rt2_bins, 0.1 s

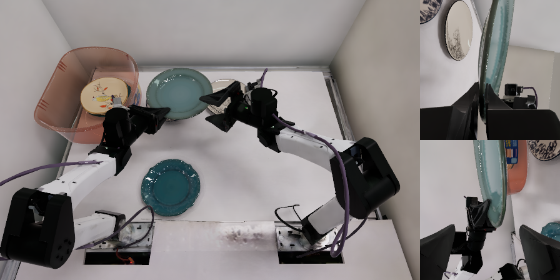R 354 20 237, 58 78 -23, -14 -18 -97, 83. L 365 164 206, 88 -39 -28, 24 -15 96, 6. Camera -109 11 854, 49 0 -87, 0 -100 0

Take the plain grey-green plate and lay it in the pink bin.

0 123 118 128 127 128 128 9 130 132 129 128 128 131 254
